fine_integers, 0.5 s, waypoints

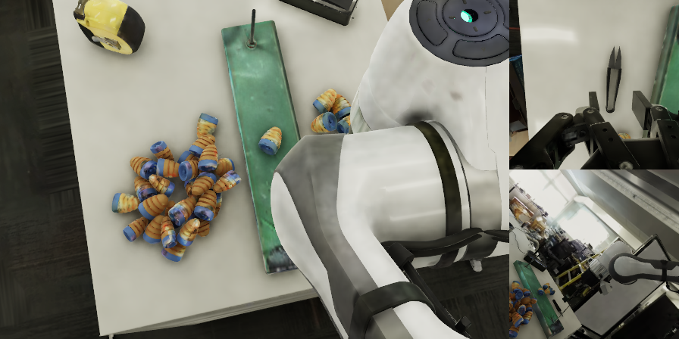R 622 3 63, 0 -1 -100, -21 98 -1, 39. Camera 462 148 700, 26 -2 -97, -8 -100 0
62225,320,6344,3305,-31200,224,3909

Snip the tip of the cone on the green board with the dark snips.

60764,632,928,1840,-31375,21,3863
